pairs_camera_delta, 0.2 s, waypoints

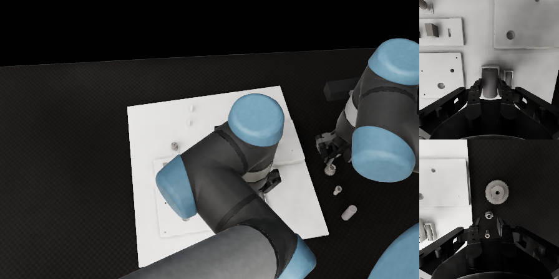R 266 34 773, 0 50 87, 99 -14 8, 33. L 65 114 759, 0 50 87, 99 -14 8, 30. Camera 760, 0 -50 -87

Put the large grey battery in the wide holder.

R: position x=+0 y=+0 z=+0 rotation rx=-0.1 ry=+0.0 rz=+0.1 grip=-1 | L: position x=+1 y=+1 z=+2 rotation rx=+0.0 ry=+0.1 rz=+0.0 grip=-30
